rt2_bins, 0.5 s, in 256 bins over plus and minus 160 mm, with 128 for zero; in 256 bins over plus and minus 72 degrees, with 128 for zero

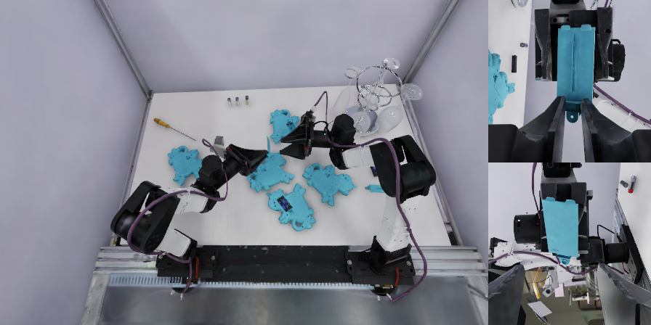R 335 -13 178, 9 100 -1, -10 0 -99, 57. L 302 58 178, 72 -69 -7, 10 -1 100, 14. Camera -152 50 934, 48 8 -87, 4 -100 -6

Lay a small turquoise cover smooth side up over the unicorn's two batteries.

0 122 161 129 127 125 131 86 128 128 128 127 128 128 255
